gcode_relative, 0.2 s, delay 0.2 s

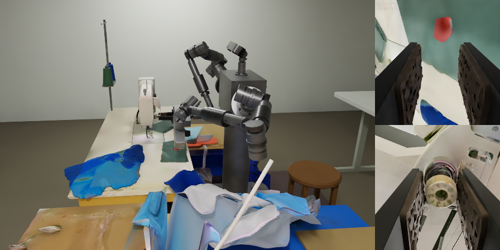R 391 -51 359, 100 1 0, -1 94 -34, 20. L 319 240 336, 0 -74 -67, 1 67 -74, 22. Camera 429 1714 951, -10 -93 -34, -99 11 0

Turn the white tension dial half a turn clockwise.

T1 G91 G1 X0.0 Y0.0 Z0.0 A10.5 B0.0 C0.0 S15.0
T2 G91 G1 X0.0 Y0.0 Z0.0 A0.0 B0.1 C-0.1 S22.2
